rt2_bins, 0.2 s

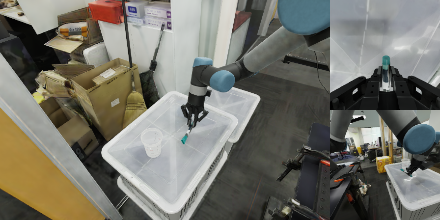R 619 -110 61, -5 34 -94, -99 -13 1, 14. Camera 363 410 702, 45 -57 -69, -82 -57 -6

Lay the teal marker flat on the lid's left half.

0 113 161 129 119 130 83 255
